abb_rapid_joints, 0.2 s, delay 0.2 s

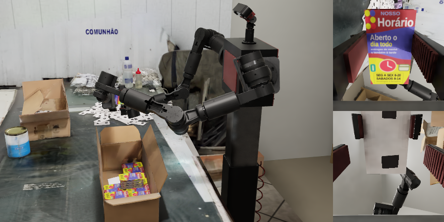R joints -65 100 126 -56 105 94 -11, 547 -16 273, 11 93 36, -5 36 -93, 84. L joints 19 76 -68 -43 -105 72 -27, 576 -11 273, -12 -93 -36, 5 -37 93, 49. Camera 506 1777 862, -10 -93 -34, -99 10 0
T_ROB_R: MoveAbsJ [-65.2,100.1,125.9,-56.2,104.7,93.6,-10.5], vmax, fine, tool0;
T_ROB_R: g_MoveTo 84.5;
T_ROB_L: MoveAbsJ [18.5,75.6,-67.9,-43.1,-105.3,72.5,-27.0], vmax, fine, tool0;
T_ROB_L: g_MoveTo 48.7;

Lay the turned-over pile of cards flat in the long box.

T_ROB_R: MoveAbsJ [-65.2,100.0,125.5,-56.2,105.1,93.5,-10.5], vmax, fine, tool0;
T_ROB_R: g_MoveTo 85.2;
T_ROB_L: MoveAbsJ [15.5,72.3,-63.1,-47.3,-102.7,78.5,-32.9], vmax, fine, tool0;
T_ROB_L: g_MoveTo 38.3;
